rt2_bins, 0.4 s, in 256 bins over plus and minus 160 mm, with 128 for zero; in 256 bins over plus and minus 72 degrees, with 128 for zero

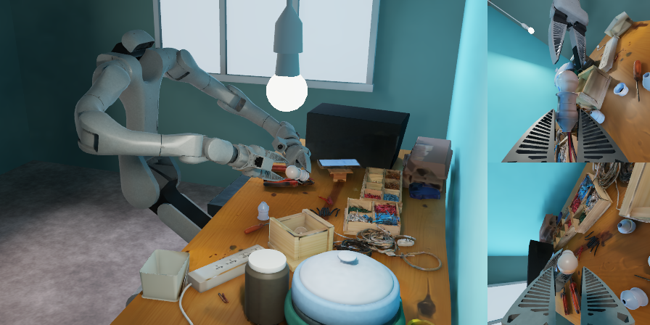R 557 -26 203, 41 81 -42, -10 -42 -90, 49. L 606 70 156, 47 -87 -13, -53 -16 -84, 40. Camera 1074 -1590 828, -36 87 -34, 92 39 0

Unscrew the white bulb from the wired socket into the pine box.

0 136 138 123 128 128 129 151 128 128 128 128 128 128 192
